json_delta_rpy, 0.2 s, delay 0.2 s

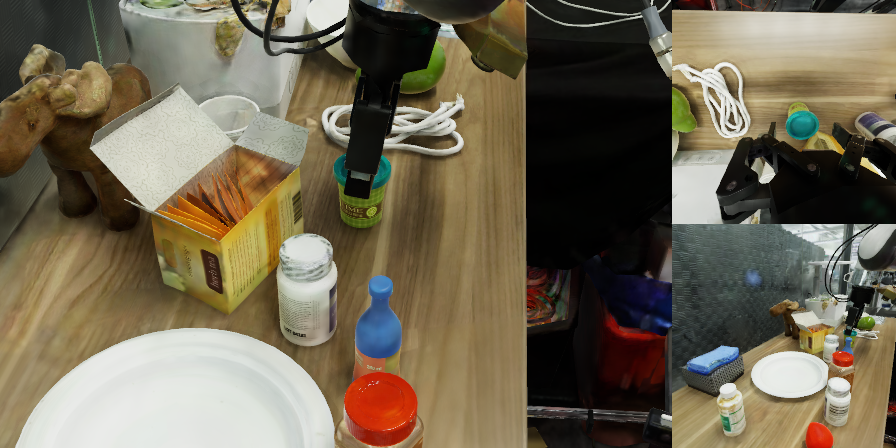R 518 -150 58, 13 3 -99, -14 99 1, 83. Camera 354 453 529, 23 -72 -65, -95 -30 0

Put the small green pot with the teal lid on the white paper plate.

{"arm": {"position": {"x": 0.0, "y": -0.6, "z": 0.1}}}
